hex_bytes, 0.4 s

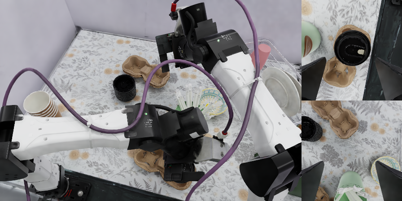R 84 488 446, -22 69 69, 95 0 30, 92. L 90 585 158, 55 83 -8, -12 -2 -99, 91. Camera 750, 0 85 52, 100 0 0

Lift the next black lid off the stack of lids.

8008008008008008000008007FB80080080080000D
